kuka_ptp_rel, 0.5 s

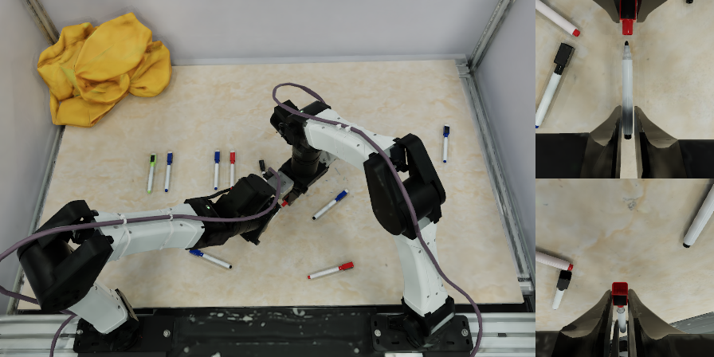R joints 35 121 93 -63 -3 80, 297 -46 55, -6 4 -100, -71 -70 1, 12. L joints -54 91 46 -6 -8 -8, 230 18 57, 47 -43 -77, -68 -73 -1, 8. Camera -162 -22 975, 48 3 -87, 0 -100 -3

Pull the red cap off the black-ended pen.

R: PTP_REL {A1 -0.60, A2 0.68, A3 1.19, A4 -0.27, A5 0.47, A6 -4.30}
R: GRIP(0.0)
L: PTP_REL {A1 0.74, A2 -0.23, A3 -0.11, A4 -0.77, A5 2.53, A6 4.13}
L: GRIP(0.0)
